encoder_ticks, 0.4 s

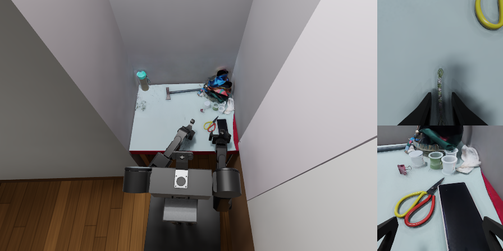R joints 5 4 -2 -106 -6 -1 31, 438 -230 84, 94 0 -35, -2 -100 -4, 99. L joints 18 3 -32 87 7 4 -73, 449 -24 29, 44 -25 -86, -48 -88 1, 23. Camera -189 -35 1363, 46 2 -89, 4 -100 0
2105,2091,2030,842,1979,2039,2406,99,2256,2077,1686,3035,2128,2097,1214,23

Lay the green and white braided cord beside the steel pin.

2105,2091,2030,842,1979,2039,2406,99,2256,2070,1671,3019,2132,2116,1233,23
